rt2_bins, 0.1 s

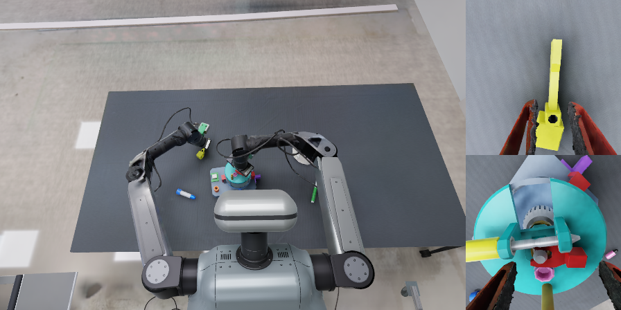R 392 22 180, 0 0 -100, -70 -71 1, 58. L 580 201 61, 22 -11 -97, -40 -92 1, 24. Camera 23 44 1189, 40 1 -92, -3 -100 -2

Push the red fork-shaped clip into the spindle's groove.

0 128 128 127 128 128 130 89 128 128 128 128 128 128 191
